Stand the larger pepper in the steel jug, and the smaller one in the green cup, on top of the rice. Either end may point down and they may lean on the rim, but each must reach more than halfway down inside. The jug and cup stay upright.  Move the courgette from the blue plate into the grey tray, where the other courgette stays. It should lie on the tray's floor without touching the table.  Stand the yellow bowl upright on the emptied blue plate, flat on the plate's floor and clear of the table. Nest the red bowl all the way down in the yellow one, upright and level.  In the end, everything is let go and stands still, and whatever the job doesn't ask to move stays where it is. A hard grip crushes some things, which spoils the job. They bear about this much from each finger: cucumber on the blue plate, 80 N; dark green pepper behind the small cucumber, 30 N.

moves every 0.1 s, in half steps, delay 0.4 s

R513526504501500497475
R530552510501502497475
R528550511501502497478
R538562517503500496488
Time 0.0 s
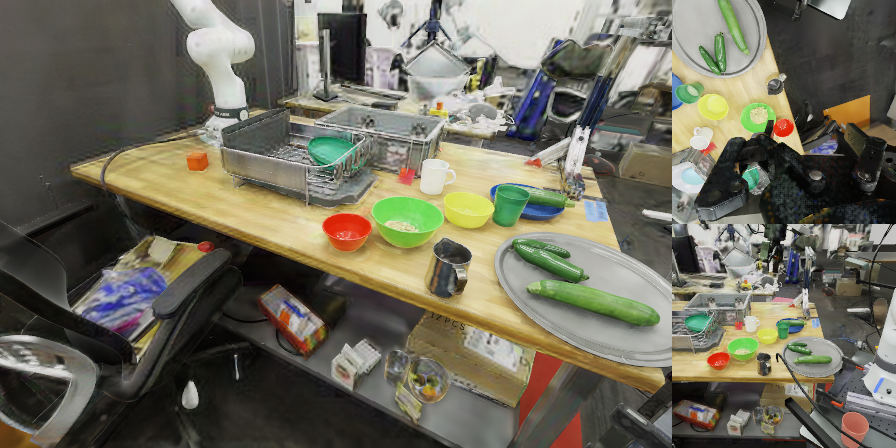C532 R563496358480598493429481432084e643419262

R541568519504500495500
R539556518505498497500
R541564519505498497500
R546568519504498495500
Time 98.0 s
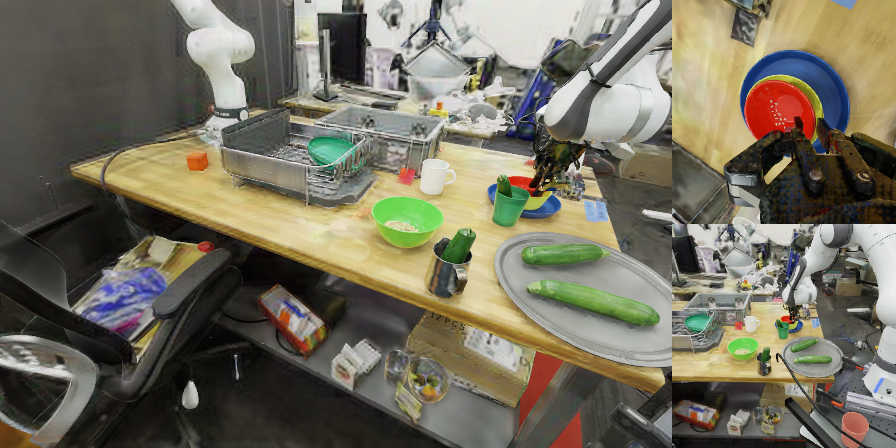C532 R632595441501595532494532405021e630457337

R503468458
R504488464495502496500
R505498470495502496500
R506500477
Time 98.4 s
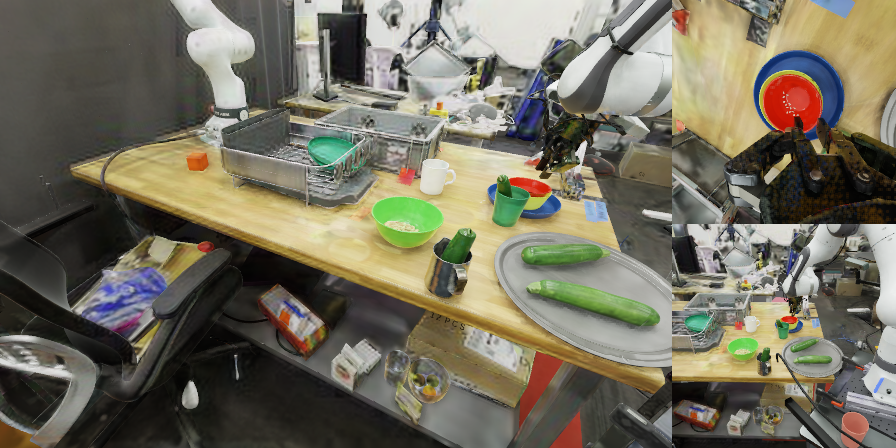C532 R631582440500595533494532406021e631449331

R503498480
R503494485
R501492488
R501494493
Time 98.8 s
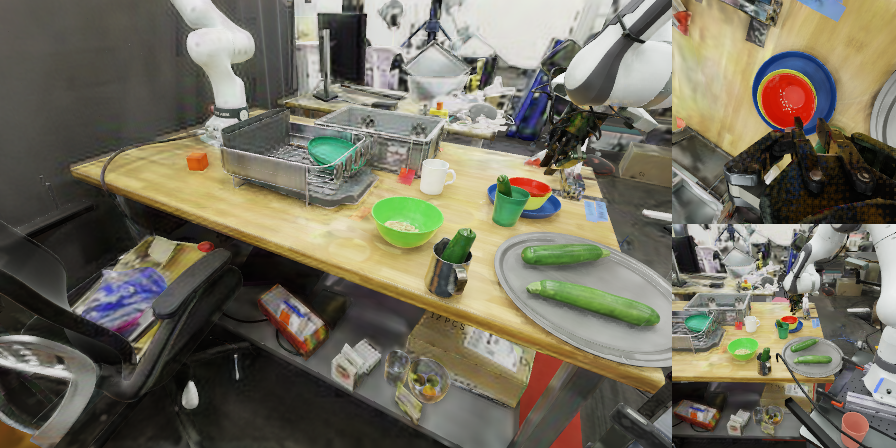C532 R631580437500595532495532405021e631445328

R500496496
hold
hold
R499504503
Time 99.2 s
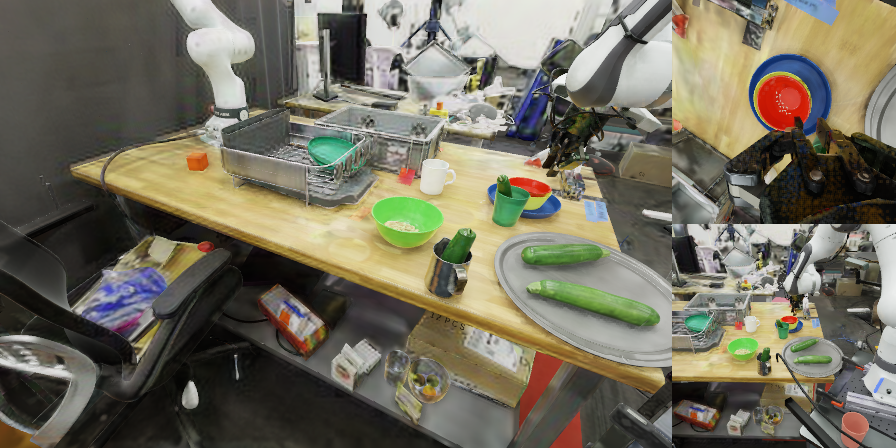C532 R632580435502595531495531405021e630445327

R499502503
R499502503
R499502503
R500502504
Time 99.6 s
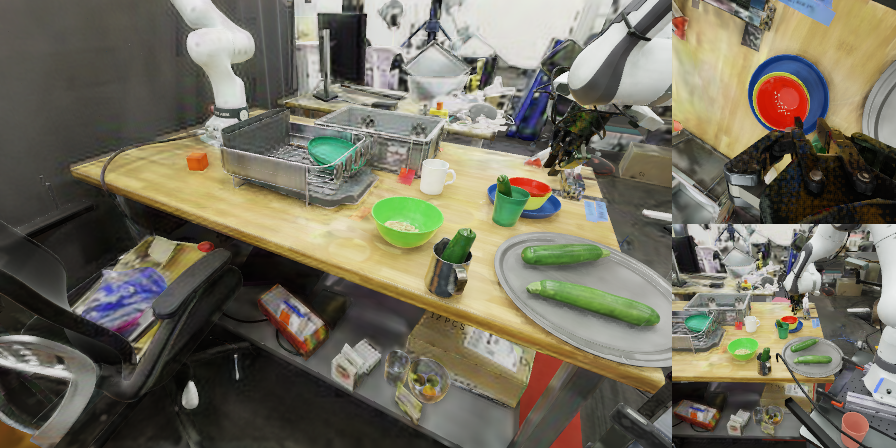C532 R632579434502595530494530405021e630444327

R500502504
R500502504
R500502504
R500502504
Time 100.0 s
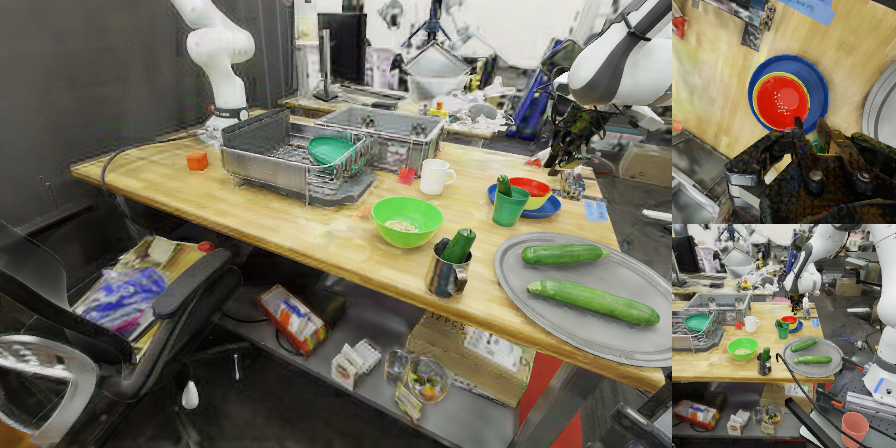C532 R632579434502595530494530405021e630444327

R500502504
R500502504
R500502504
R500502504
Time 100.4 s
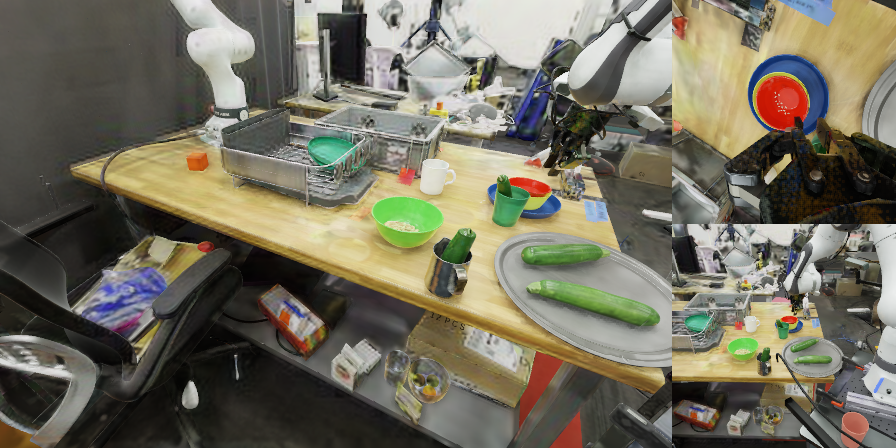C532 R632579434502595530494530405021e630444327

R500502504
R500502504
R499502503
R499504503
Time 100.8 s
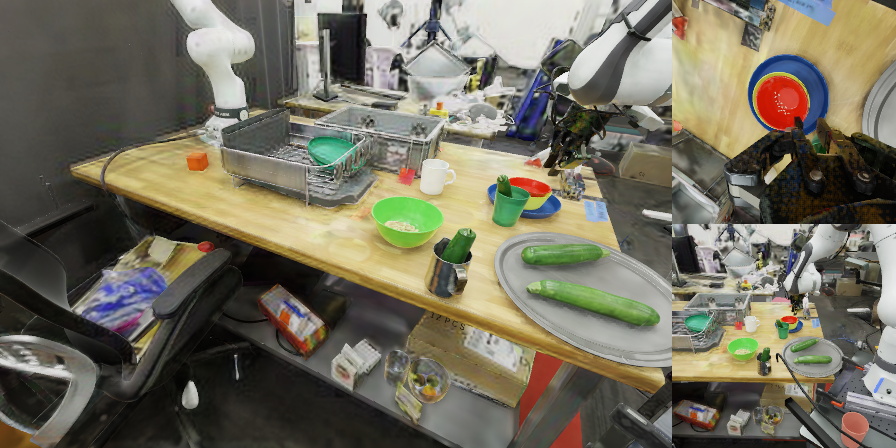C532 R632579434502595530494530405021e630444327

done
